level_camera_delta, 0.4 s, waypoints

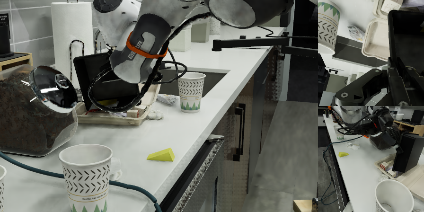R -73 245 1215, 11 62 78, -99 16 1, 8. Camera 385, 0 28 96, 100 0 0

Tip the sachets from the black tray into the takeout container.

R497485504509501499492
